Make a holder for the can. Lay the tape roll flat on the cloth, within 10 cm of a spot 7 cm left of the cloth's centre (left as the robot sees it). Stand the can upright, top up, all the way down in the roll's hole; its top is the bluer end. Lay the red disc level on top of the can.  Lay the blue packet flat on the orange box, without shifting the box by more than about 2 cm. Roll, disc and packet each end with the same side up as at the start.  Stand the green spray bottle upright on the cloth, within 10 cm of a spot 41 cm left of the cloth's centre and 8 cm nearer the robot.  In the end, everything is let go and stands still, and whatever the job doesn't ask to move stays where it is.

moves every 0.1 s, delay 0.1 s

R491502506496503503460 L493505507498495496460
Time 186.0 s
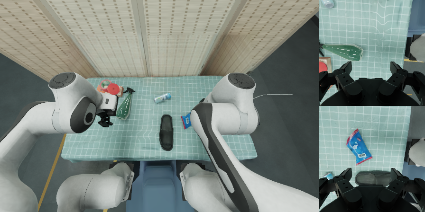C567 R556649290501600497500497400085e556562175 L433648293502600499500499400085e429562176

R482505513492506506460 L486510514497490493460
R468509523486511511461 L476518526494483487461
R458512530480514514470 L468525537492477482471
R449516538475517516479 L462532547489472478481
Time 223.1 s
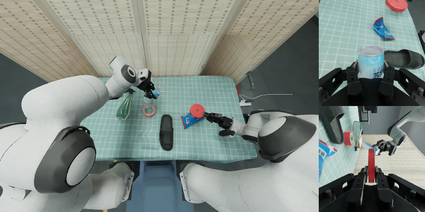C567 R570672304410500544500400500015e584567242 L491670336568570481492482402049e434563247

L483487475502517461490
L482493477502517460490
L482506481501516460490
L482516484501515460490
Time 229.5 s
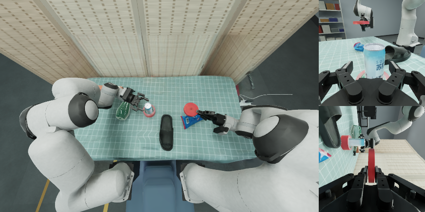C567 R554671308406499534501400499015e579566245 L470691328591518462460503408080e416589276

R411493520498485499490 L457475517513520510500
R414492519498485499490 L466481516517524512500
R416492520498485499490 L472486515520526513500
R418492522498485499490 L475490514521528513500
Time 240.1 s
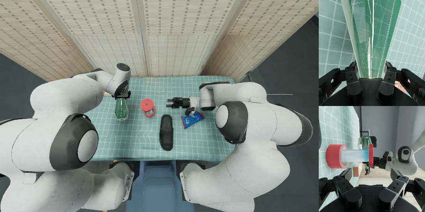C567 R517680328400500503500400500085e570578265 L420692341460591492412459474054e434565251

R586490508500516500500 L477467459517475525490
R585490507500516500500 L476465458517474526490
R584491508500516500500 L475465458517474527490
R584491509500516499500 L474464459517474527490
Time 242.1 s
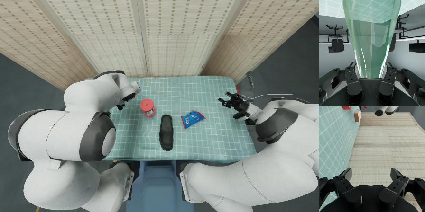C567 R606670337419500558500400500085e596580253 L389670304415513448552498415054e443572259

R501503503 L504518488499492505490
L505514490499493502490
L505505491499494500490
R501498498 L504499492499495499490
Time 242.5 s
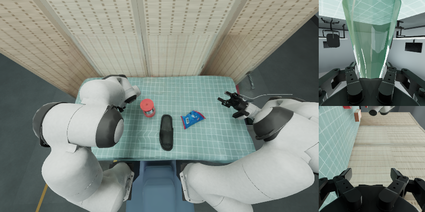C567 R606671338419500558500400500085e597581254 L389677303416508446554501416054e445577265

R500498499 L504495492499495499490
L504494491500495499490
L504494491499495499490
L504494490499495499490
L504494490499495499490
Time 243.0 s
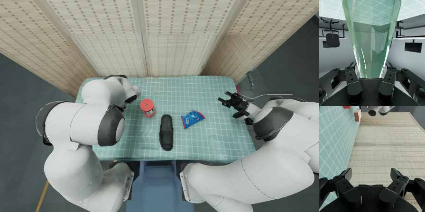C567 R606671338419500558500400500085e597581254 L390678303417509445555501416054e445578266

L503494492499496499490
L501495494
L500495497
L500495498
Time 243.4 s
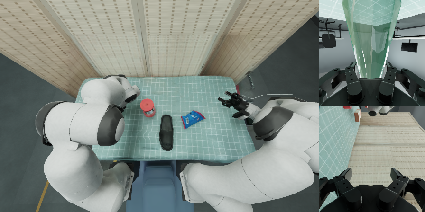C567 R606671338419500558500400500085e597581254 L390677301419509442558500418054e445578266

L501495500
L501496500
L501498500
hold
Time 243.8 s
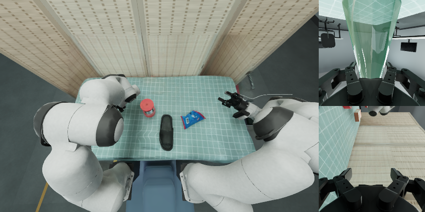C567 R606671338419500558500400500085e597581254 L391676301419509442558500419054e445577266

hold
L498501499
L498501499
hold
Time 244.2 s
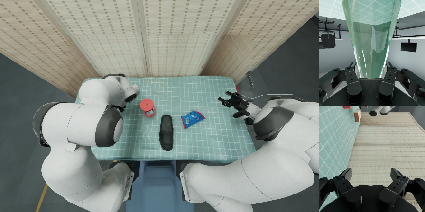C567 R606671338419500558500400500085e596581254 L391676301419509442558500419054e444577265

hold
hold
hold
hold
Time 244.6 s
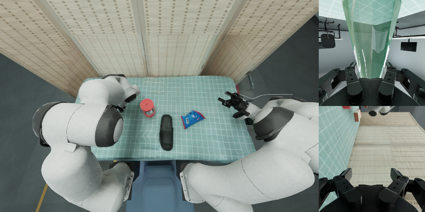C567 R606671338419500558501400501085e596581254 L391676301419509442558499419054e444577266

hold
L500500501500501500531
L500500501500501500531
L500500501500501500531
L500500502500501500522
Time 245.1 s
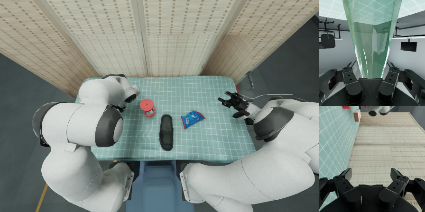C567 R606671338419500558501400501085e596581254 L391676301419509442558499419072e444577265

L509495508500501500513
L518490515
L532482525
L544475533
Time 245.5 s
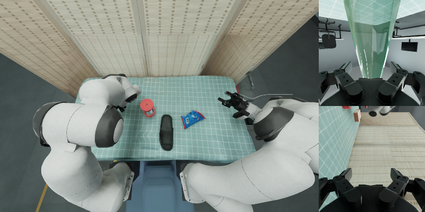C567 R606671338419500558501400501085e596581254 L393675303418509443557499418085e446577265

L557470531502499497500
L567468526504498494500
L575466514507497488500
L580463505509498484500
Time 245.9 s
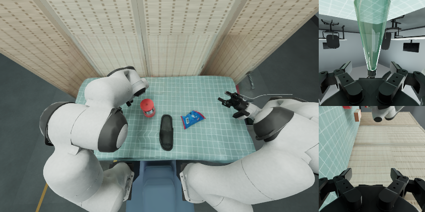C567 R606671338419500558500400501085e596581254 L410665312417514446555500416085e449575262

L583462498510498480500
L585463494511499478500
L587469492512499477500
L588476492512499477500
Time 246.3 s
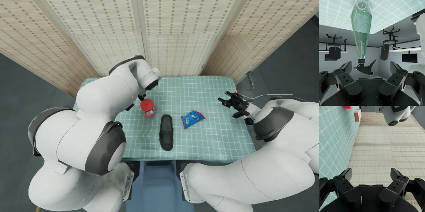C567 R606671338419500558500400501085e596581254 L436655311421537450553499415085e451569253

L589485492512499477500
L591493494513498477500
L593501496514498477500
L594505497514498477500
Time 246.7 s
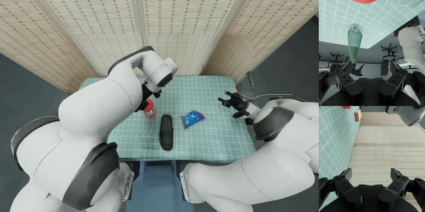C567 R606671338419500558500400501085e596581254 L458650309430557457550496414085e451565245

L595509497514498477500
L595511497514498476500
L595514497514497476500
L594516497513497476500
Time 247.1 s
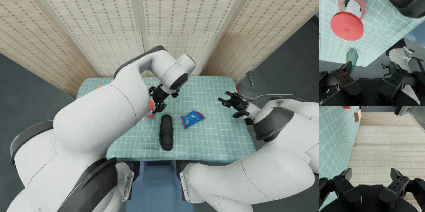C567 R606671338419500558500400501085e596581254 L489652307447579469547497412085e453563240

L593520496513497477500
L592524496512497477500
L589534495511497478500
L586543494510497479500
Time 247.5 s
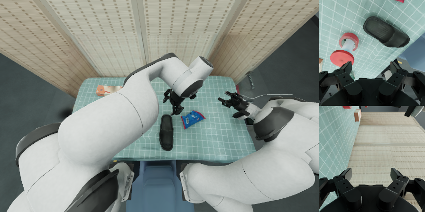C567 R606671338419500558500400501085e596581254 L516657306467593483544499410085e455563239

L581554495509497480500
L577561495508496481500
L571566496507496483500
L566569497506496484500
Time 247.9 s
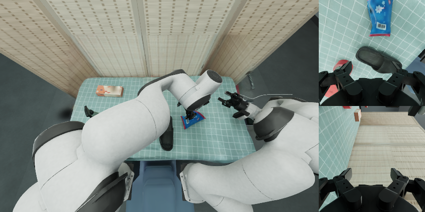C567 R606671338419500558500400501085e596581254 L539672304485599494542501409085e460566240

L557570498505496486500
L549571500504496488500
L534565502503495491500
L523559504502495494500
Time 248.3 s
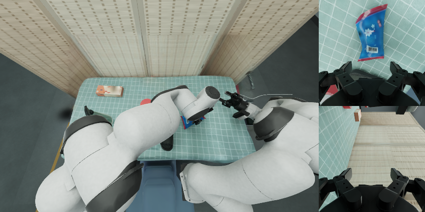C567 R606671338419500558500400501085e596581254 L553691302497600498541499409085e466571245

L514540506502495497500
L509523508502496498500
L507510508502496499500
L506504509502496499500
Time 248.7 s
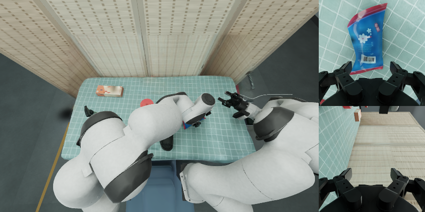C567 R606671338419500558500400501085e596581254 L555701301499600498541498409085e470575249

L506503508502496499500
L506503508502496499500
L505504507502496499500
L504504505
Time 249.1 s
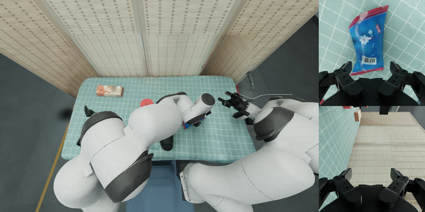C567 R606671338419500558500400501085e596581254 L555700303500600499544499410085e470576249

L503504503
L503504502
L502503501
L501502501
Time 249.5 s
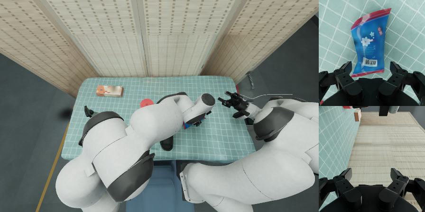C567 R606671338419500558500400501085e596581254 L556701303501600500545500411085e471576249

hold
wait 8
L497508498
L496518496499500501500
L495528495
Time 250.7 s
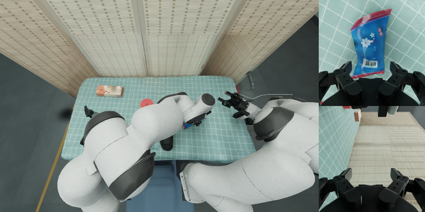C567 R606671338419500558500400501085e596581254 L556702303500600500545500411085e472577250

L494535495
L496538497
L498537498
L501534500
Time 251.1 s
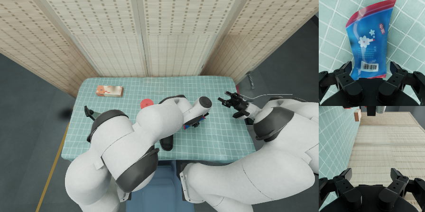C567 R606671338419500558500400501085e596581254 L555712303500600499545499411085e474581252

L503531501
L502521500
L502512499
L502505499
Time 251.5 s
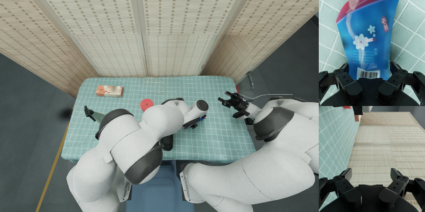C567 R606671338419500558500400501085e596581254 L555720302500600499545499410085e477584254

hold
hold
hold
hold
L500500501501499500460
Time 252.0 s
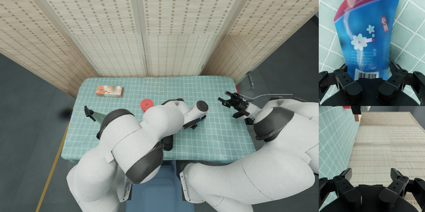C567 R606671338419500558500400501085e596581254 L555720302500600499545499411085e477585254

L500500501501499500460
L500500500500499500460
L500501500500499500460
L499501500500500500460
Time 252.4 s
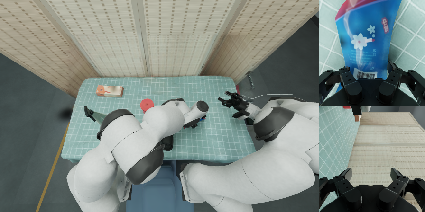C567 R606671338419500558500400501085e596581254 L555720302500600500546500411072e477585254

L499501500500500500460
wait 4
L499488500
L499475499
L496454501
L493435501
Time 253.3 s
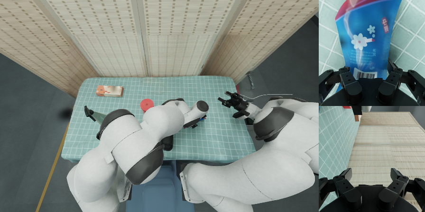C567 R606671338419500558500400501085e596581254 L556718303500600500546500411072e476583253

L476421505499502501490
L459416507498503501490
L442418509497505501490
L431422508496506500490
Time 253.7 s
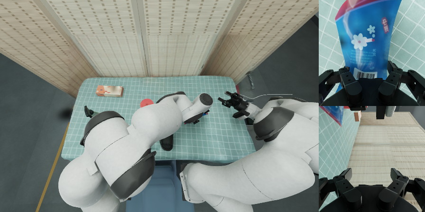C567 R606671338419500558500400501085e596581254 L551697309500600503545503411072e468574248

L426427507495507500490
L425431505495508500490
L424436504496509500490
L424440504496509500490
